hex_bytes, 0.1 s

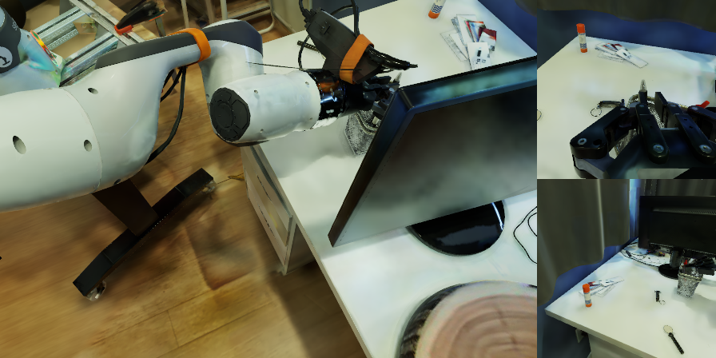R 220 480 435, 79 38 48, 55 -9 -83, 18. Camera 626, 0 89 45, 100 -1 0

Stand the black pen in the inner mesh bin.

8A581071E7F48037F8976
